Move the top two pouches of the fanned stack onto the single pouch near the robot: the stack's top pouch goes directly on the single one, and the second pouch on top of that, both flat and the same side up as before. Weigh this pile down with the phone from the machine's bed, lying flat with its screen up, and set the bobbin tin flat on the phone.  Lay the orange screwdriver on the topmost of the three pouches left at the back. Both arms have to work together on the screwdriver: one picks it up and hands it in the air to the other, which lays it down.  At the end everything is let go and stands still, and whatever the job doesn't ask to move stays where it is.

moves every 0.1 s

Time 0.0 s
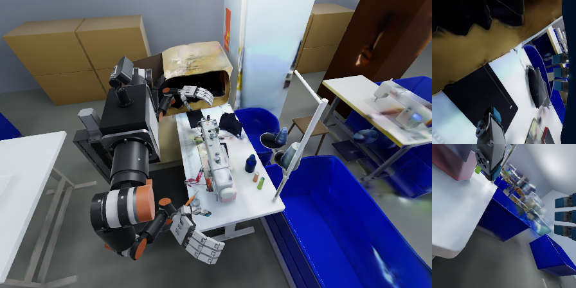C548 R494733326576562519477498597141e411726302 L464733566528596510593471521144e387732534

L511500496499501502500
L522500493499501504500
L539498487498502507500e514496507
L553498482497503509500e525493510
L558498480498504510500
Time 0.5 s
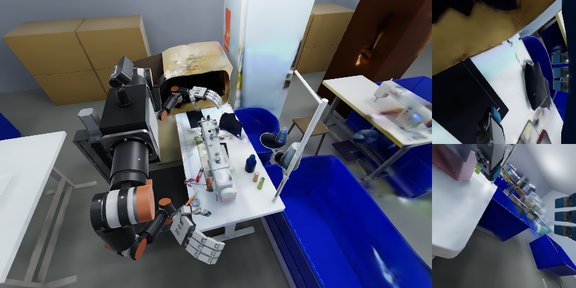C548 R494733326576562519477498597141e411726302 L483733560515599505597484519143e396729536

L560496480497503510500
L555496482497503508500
L550496483498503507500
L535497488498502506500
L522497493499502503500
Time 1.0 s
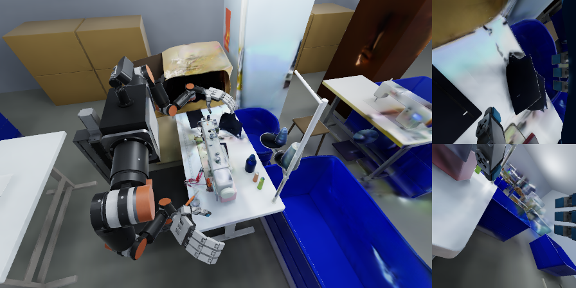C548 R494733326576562519477498597141e411726302 L507733551501600500599500515143e414721538

L510498497
L502499499
hold
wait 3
L504503502504498500500
L508506503508496500500
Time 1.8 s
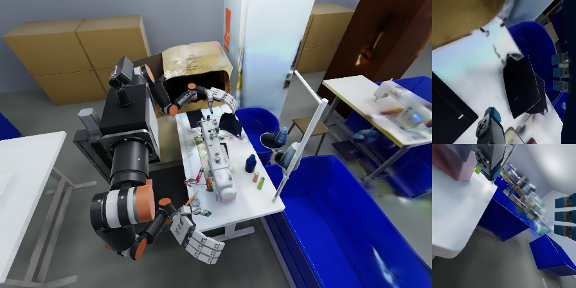C548 R494733326576562519477498597141e411726302 L509733552500600503599499516143e416720538

L513510504514494500500
L517512506520491500500
L517511506522490500500
L516511506523490500500
L512510504519491500500e488505489
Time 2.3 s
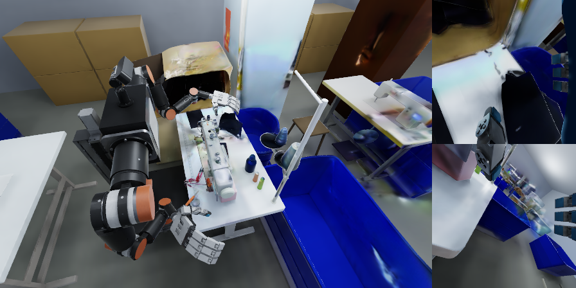C548 R494733326576562519477498597141e411726302 L518739556496591542594489532142e413720527

L508508502515493500500e487506497
L503511501509497501500
L501514499
L500509500e494504509
L500502500e496503507
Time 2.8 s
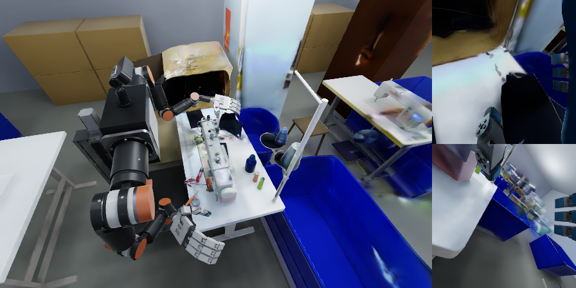C548 R494733326576562519477498597141e411726302 L520744556494586551593486535142e409723528

hold
hold
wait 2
L500506500
L500512500
L499513499
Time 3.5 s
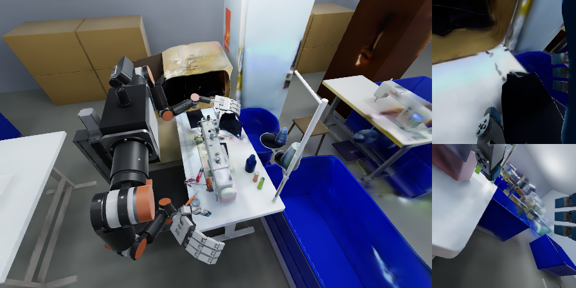C548 R494733326576562519477498597141e411726302 L520747556494586551593486535143e408723529

L499512499e492504510
L502508499500500500488e495503510
L504503499500501500488
L503500499500500500491
L502500499500500500489
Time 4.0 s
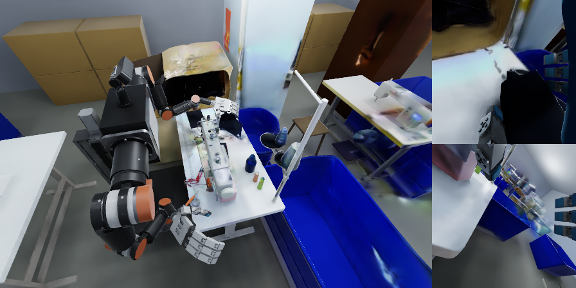C548 R494733326576562519477498597141e411726302 L521750556494586551593486535119e407724531

L501500499500500500483
L500499500500500500486
L500493500
L500486500
L500485500e502499504
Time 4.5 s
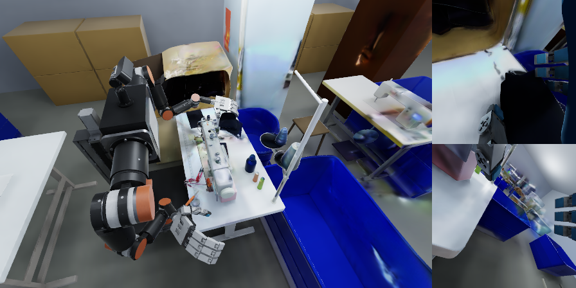C548 R494733326576562519477498597141e411726302 L521746556494586550593487535103e408723531

L500487501500500499505e502499505
L501493501
hold
hold
hold
L493499505498501502500
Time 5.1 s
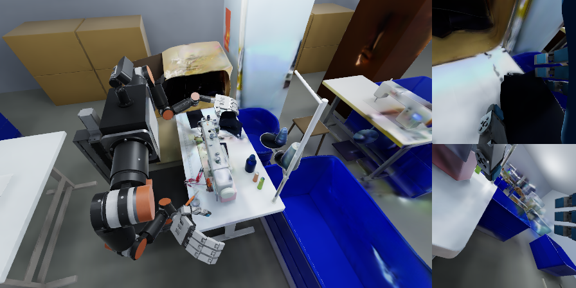C548 R494733326576562519477498597141e411726302 L521744556494587550593487534103e408723533

L486499510495502504500
L473499519492503506500
L462498525490505507500
L455500529491507504500
L451503528491508502500
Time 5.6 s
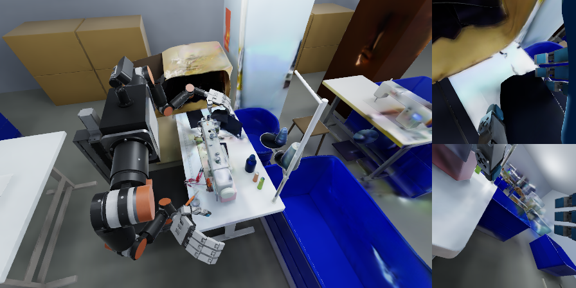C548 R494733326576562519477498597141e411726302 L502743566490593535597500525103e402726546

L448506523495509500500
L447505520498509498500
L444508513502507497500
L444510508507506495500
L448510501510504496500
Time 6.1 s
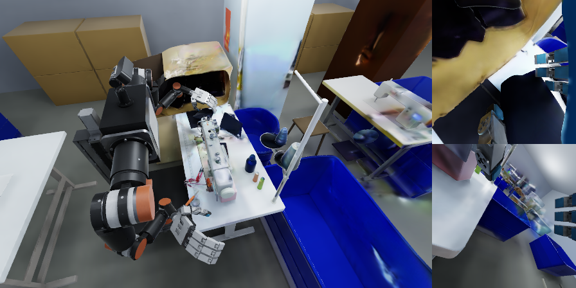C548 R494733326576562519477498597141e411726302 L474746574502592540599493511103e382730552

L452509497511501497500
L465508495509500498500e469505473
L476507495506499499500e533505441
L489509497
L499510496498498499500e500500486
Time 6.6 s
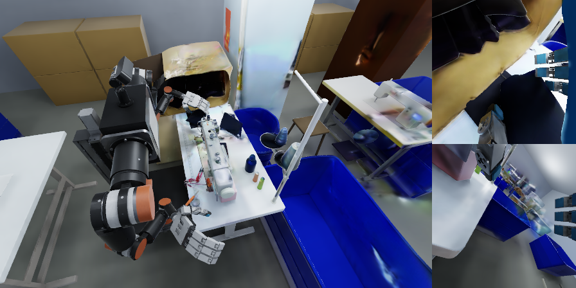C548 R494733326576562519477498597141e411726302 L461751573505586551599489509103e380733534

L498508498500500501530e483501505
L498502499500500501530
L498498500500500500525
L497497501500500500515
L498499501500500500507
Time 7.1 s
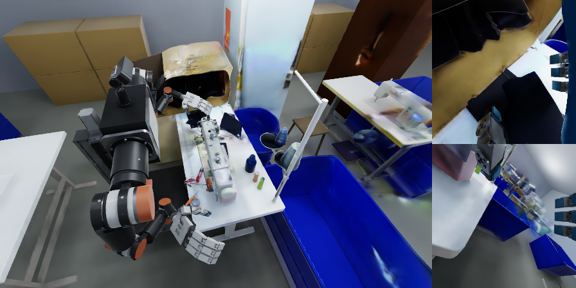C548 R494733326576562519477498597141e411726302 L459751572504586551599489509139e376733535

Le494500504
Le494500504
hold
hold
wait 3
L500492500499500497500
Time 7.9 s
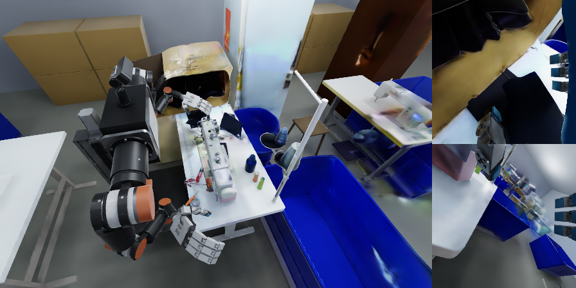C548 R494733326576562519477498597141e411726302 L459751572505586551599488509139e375733536

L500484500497500493500
L516486494496503494500e503500508
L532491487496506496500e513499512
L544496481497508499500
L550500478498508501500
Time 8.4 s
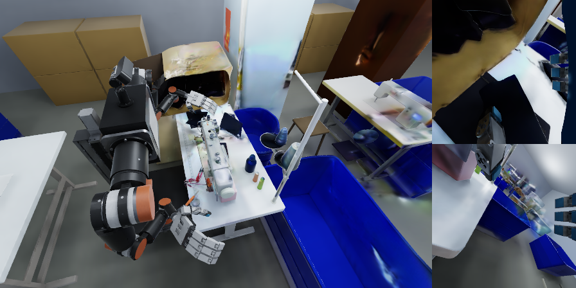C548 R494733326576562519477498597141e411726302 L471746567514588544598483503139e382733539

L552499476499509502500
L552499475498509503500
L551497474499508503500
L550496473500508503500
L549495471500508503500
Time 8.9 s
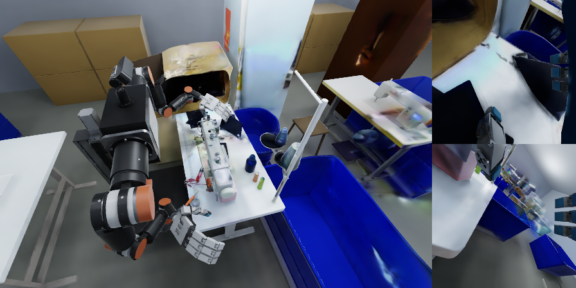C548 R494733326576562519477498597141e411726302 L501746552515590540598489487139e406724542

L549494470500508504500
L548493468500508504500
L547492467501507504500
L545492466502506504500
L544490464502507504500
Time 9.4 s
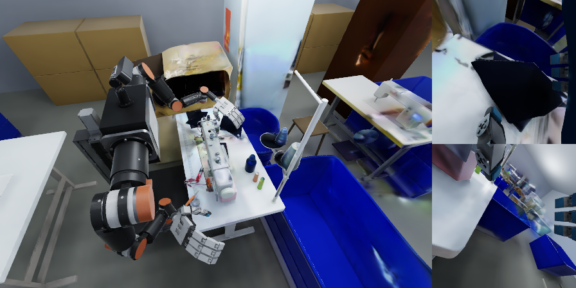C548 R494733326576562519477498597141e411726302 L526744534513591540596498474140e427709541

L537490466502506504500
L531489469502504503500
L521492478502503502500
L513494486501502502500
L506497494
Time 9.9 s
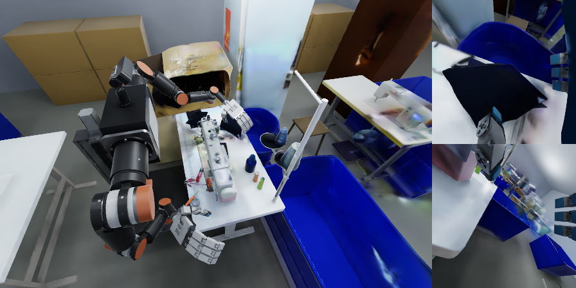C548 R494733326576562519477498597141e411726302 L537740522511590542595504468140e440694539

L501498498
hold
hold
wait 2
L501508503
L502517505
